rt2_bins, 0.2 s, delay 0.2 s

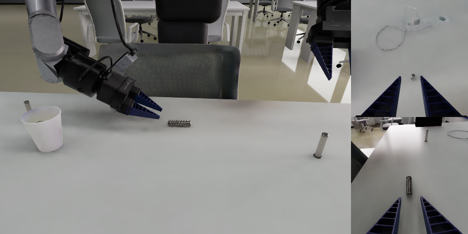R 340 -70 40, 3 92 -40, 100 -4 0, 39. L 420 301 172, 77 -16 -62, -21 -98 0, 39. Camera 884 7 334, -87 -5 -49, -5 100 0

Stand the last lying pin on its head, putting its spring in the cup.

0 128 136 122 129 127 128 157 128 128 128 128 128 128 157
